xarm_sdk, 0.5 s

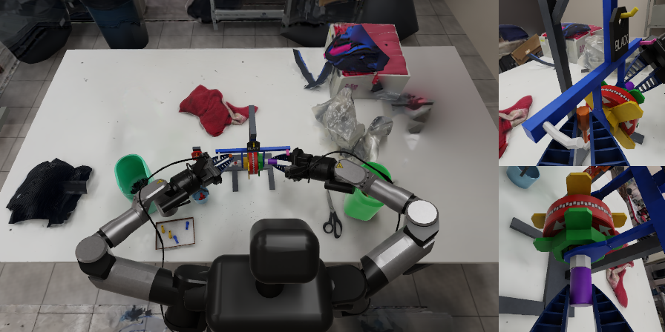R 490 -55 149, 41 82 -40, 67 3 74, 22. L 469 121 209, 61 -78 -12, -79 -61 -5, 12. Camera -125 43 1157, 51 0 -86, -1 -100 -1
right.set_servo_cartesian([490.3, -55.1, 149.0, 118.3, -32.5, 137.4])
right.set_gripper_position(181)
left.set_servo_cartesian([469.3, 121.1, 208.9, -156.2, -82.5, -75.8])
left.set_gripper_position(99)

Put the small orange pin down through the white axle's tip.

right.set_servo_cartesian([490.2, -55.2, 149.0, 118.3, -32.5, 137.5])
right.set_gripper_position(0)
left.set_servo_cartesian([471.2, 116.8, 207.6, -156.8, -82.6, -75.2])
left.set_gripper_position(0)
